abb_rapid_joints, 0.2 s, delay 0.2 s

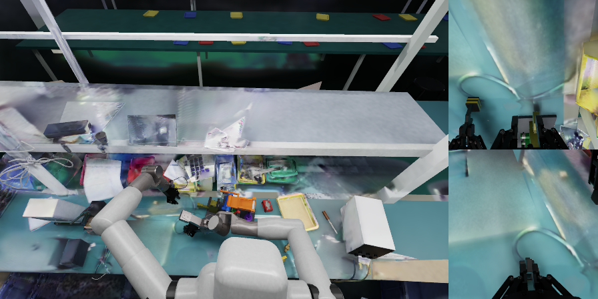R joints 59 4 -94 -86 65 37 -11, 328 254 67, 18 69 -71, 97 -25 0, 7. L joints -105 46 135 -65 138 11 67, 465 319 107, -6 -32 -94, 98 -20 0, 24. Camera -52 57 1192, 63 0 -77, 2 -100 1
T_ROB_R: MoveAbsJ [59.0,3.9,-93.9,-86.1,64.6,37.1,-11.2], vmax, fine, tool0;
T_ROB_R: g_MoveTo 7.0;
T_ROB_L: MoveAbsJ [-104.8,45.7,135.0,-64.5,137.6,11.3,67.0], vmax, fine, tool0;
T_ROB_L: g_MoveTo 24.0;

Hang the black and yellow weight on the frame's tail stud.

T_ROB_R: MoveAbsJ [58.9,3.8,-93.8,-85.9,64.8,37.2,-11.6], vmax, fine, tool0;
T_ROB_R: g_MoveTo 0.0;
T_ROB_L: g_MoveTo 24.2;
